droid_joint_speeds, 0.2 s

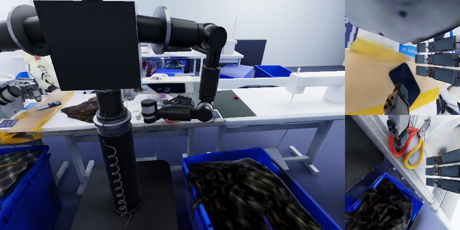R joints 89 -85 -143 -83 -87 116 92, 218 -319 21, 4 2 -100, -14 99 1, 86, tips -110 -52 139, -139 -148 136, -114 -169 136, -88 -186 128. L joints -77 -1 -34 102 61 -78 35, 473 623 76, 3 0 -100, 72 69 2, 49, tips -110 62 134, -112 118 134, -87 136 134, -65 157 127. Camera -812 -185 621, 87 -10 -49, -11 -99 0

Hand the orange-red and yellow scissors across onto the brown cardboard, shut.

[-0.03, 0.09, -0.04, -0.06, 0.00, -0.06, 0.01, 0.25, 0.000, 0.000, 0.000, 0.000, 0.000, 0.000, 0.000, 0.000, 0.000, 0.000, 0.000, 0.000, 0.00, 0.00, 0.00, 0.00, 0.00, 0.00, 0.00, 0.58, 0.000, 0.000, 0.000, 0.000, 0.000, 0.000, 0.000, 0.000, 0.000, 0.000, 0.000, 0.000]
